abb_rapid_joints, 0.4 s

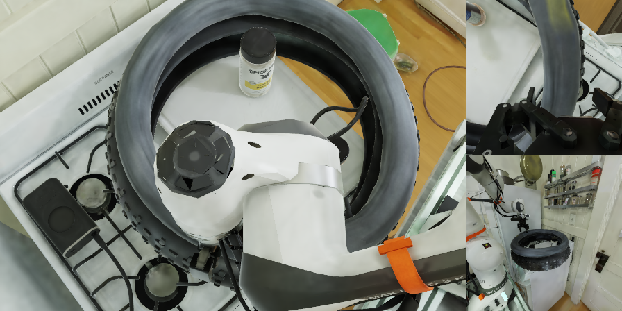R joints 10 -13 28 -135 5 121 17, 359 290 231, -2 -5 -100, -30 95 -4, 86. Camera 250 415 962, 21 -30 -93, -81 -58 0
MoveAbsJ [10.3,-12.6,28.4,-134.9,5.3,121.0,16.9], vmax, fine, tool0;
g_MoveTo 86.0;

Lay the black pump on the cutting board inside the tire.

MoveAbsJ [8.2,-8.0,28.2,-122.4,2.9,114.1,23.2], vmax, fine, tool0;
g_MoveTo 86.6;
